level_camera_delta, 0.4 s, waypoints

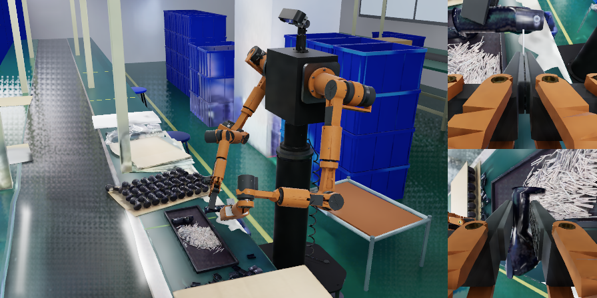R -47 805 1564, -17 63 -76, -22 73 65, 16. L 9 824 1514, -18 57 80, 98 0 21, 0. Camera 915, 0 34 94, 100 0 0

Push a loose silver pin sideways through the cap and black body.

R500496498500499500484 L495515510500501501500
